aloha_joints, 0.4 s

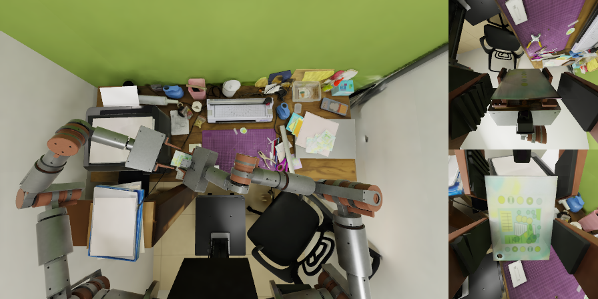R joints 3 84 20 -72 80 62 8, 471 118 297, 26 69 -68, 94 -34 1, 61. L joints -165 -54 149 -81 -120 76 -124, 486 160 316, -27 -77 -58, 94 -33 0, 69. Camera 462 -37 897, 9 0 -100, 0 -100 0
[-2.879, -0.940, 2.607, -1.422, -2.100, 1.320, -2.164, 0.95, 0.048, 1.464, 0.347, -1.251, 1.388, 1.074, 0.140, 0.84]

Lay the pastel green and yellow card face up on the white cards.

[-2.879, -0.942, 2.607, -1.420, -2.101, 1.321, -2.164, 1.00, 0.030, 1.472, 0.346, -1.243, 1.378, 1.095, 0.118, 0.79]
